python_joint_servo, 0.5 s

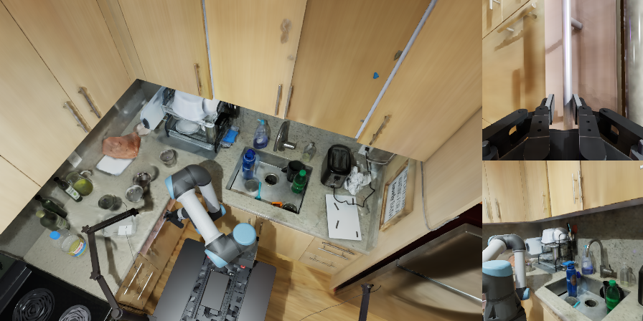R joints -128 -16 123 -233 -53 -116, 81 562 79, -18 74 -65, 7 67 74, 23. Camera -444 -110 1876, 52 15 -84, 28 -96 0
arm.servo_j([-2.230, -0.273, 2.139, -4.073, -0.933, -2.022])
arm.gripper.move(0.023)

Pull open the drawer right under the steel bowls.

arm.servo_j([-2.167, -0.508, 2.217, -3.620, -1.137, -2.053])
